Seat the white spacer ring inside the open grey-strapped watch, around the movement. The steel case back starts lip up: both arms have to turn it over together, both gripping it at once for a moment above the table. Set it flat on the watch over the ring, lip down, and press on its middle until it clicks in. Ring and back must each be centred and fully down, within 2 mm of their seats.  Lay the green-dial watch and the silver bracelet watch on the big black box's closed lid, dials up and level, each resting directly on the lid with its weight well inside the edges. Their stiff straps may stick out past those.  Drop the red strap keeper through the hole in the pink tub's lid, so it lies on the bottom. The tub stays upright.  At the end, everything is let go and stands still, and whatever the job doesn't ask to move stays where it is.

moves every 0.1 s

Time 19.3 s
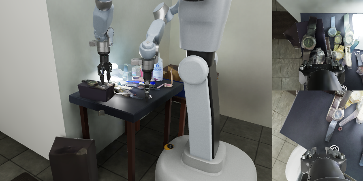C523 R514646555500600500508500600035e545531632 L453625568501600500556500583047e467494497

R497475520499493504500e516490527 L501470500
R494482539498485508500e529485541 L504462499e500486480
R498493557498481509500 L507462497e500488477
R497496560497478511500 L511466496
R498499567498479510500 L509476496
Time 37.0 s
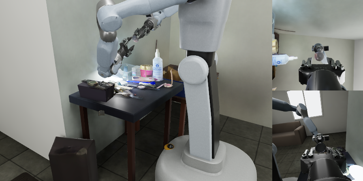C523 R497568609452531418416513553044e608493669 L494569604548469582480405475056e471522486

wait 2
L505497508
L510496516
L512494517
L509494514
L504497507e501504498
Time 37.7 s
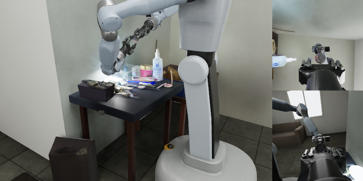C523 R497567609453531418416513553044e608493669 L498567610547468582480405475056e471523488

L503498503e502504496
hold
hold
hold
hold
L500501499499501500480
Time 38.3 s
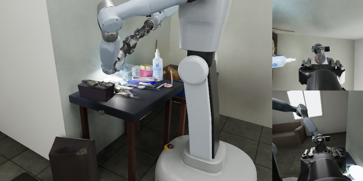C523 R497567609453531418416513553044e608493669 L498567610548468582480405475054e472524487

L500501499500501500480
L499500500500500500486
L499501500500499500494
L499501500500500500494
L499500500500500500494
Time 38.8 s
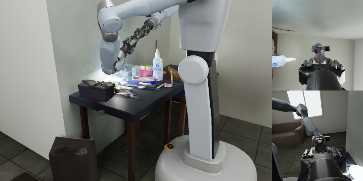C523 R497568609453531418416513553044e608493669 L499567610548468582480405475044e472524487

L499500500500500500504
hold
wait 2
R500500500500500501514
R500500500500500501512
R500501500500500500509
